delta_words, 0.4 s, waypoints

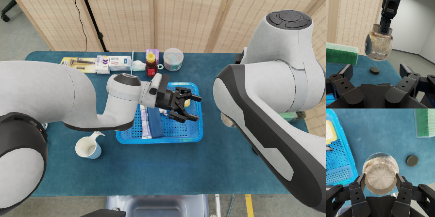R 255 551 238, 12 99 -7, 97 -13 -20, 54. L 142 626 264, 96 9 -25, -22 -27 -94, 85. Camera 826, 2 92 39, 100 -2 0

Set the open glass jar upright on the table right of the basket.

R right 52 down 19 near 3 tipaway 2 tipleft 2 close 40 L left 49 down 1 near 2 tipnear 15 ccw 3 tipleft 28 open 1
